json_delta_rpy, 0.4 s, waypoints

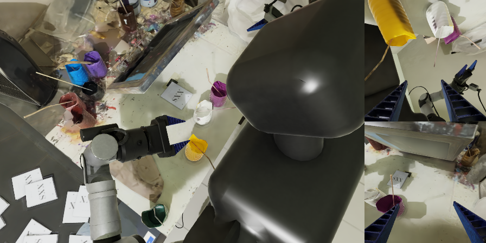R 244 -421 240, 77 30 -57, 37 -93 -1, 103. L 235 -8 212, -42 -75 -51, 72 -62 31, 63. Camera 101 195 958, 20 -29 -94, -82 -58 0

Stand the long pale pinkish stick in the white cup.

{"left": {"position": {"x": 9.1, "y": 23.2, "z": -5.6}, "rotation": {"roll": 0.0, "pitch": 0.1, "yaw": 0.5}, "grip": 0.68}}
